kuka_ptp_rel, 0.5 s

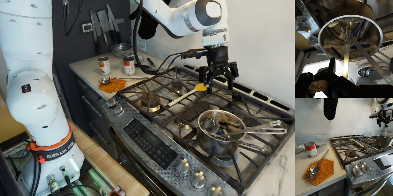R joints -17 14 -8 -109 -29 117 108, 502 -333 252, -24 -40 -88, 88 -47 -2, 88. Camera -83 -522 629, 58 57 -58, 69 -73 -2

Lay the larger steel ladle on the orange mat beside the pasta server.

PTP_REL {A1 -0.80, A2 0.27, A3 0.43, A4 -0.06, A5 -0.48, A6 0.20, A7 1.40}
